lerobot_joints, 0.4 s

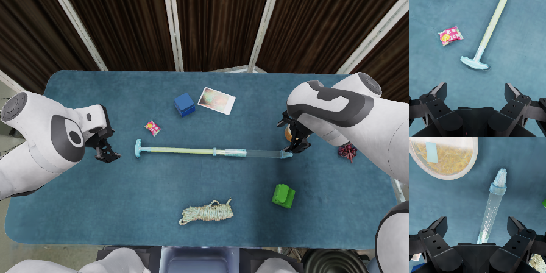R joints -22 9 13 -139 24 139 7, 461 -266 98, -7 31 -95, -98 -18 1, 85. L joints -13 -12 28 -159 -21 149 52, 389 304 134, 11 -25 -96, -91 -42 1, 85. Camera 153 -2 864, 36 1 -93, 6 -100 1
{"right_j1.pos": -21.6, "right_j2.pos": 9.0, "right_j3.pos": 13.3, "right_j4.pos": -138.9, "right_j5.pos": 23.7, "right_j6.pos": 138.6, "right_j7.pos": 7.3, "right_grip.pos": 100, "left_j1.pos": -13.4, "left_j2.pos": -12.1, "left_j3.pos": 27.6, "left_j4.pos": -158.9, "left_j5.pos": -20.6, "left_j6.pos": 149.3, "left_j7.pos": 51.9, "left_grip.pos": 100}

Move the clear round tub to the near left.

{"right_j1.pos": -31.8, "right_j2.pos": 30.0, "right_j3.pos": 10.2, "right_j4.pos": -109.5, "right_j5.pos": 24.8, "right_j6.pos": 111.8, "right_j7.pos": -9.2, "right_grip.pos": 100, "left_j1.pos": -22.1, "left_j2.pos": 7.1, "left_j3.pos": 18.6, "left_j4.pos": -141.6, "left_j5.pos": -19.5, "left_j6.pos": 151.4, "left_j7.pos": 28.3, "left_grip.pos": 100}
